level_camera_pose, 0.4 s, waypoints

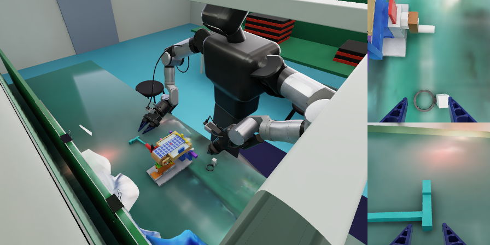R -262 834 878, -60 27 -75, -79 -3 61, 33. L 133 733 646, -37 83 43, 71 -5 70, 45. Camera 871, 0 65 76, 100 0 0
R435709470440527425421497561033 L533683411463583543571495570045

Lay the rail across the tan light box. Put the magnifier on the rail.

R435709470440527425421497561034 L543693409460582541568498573044
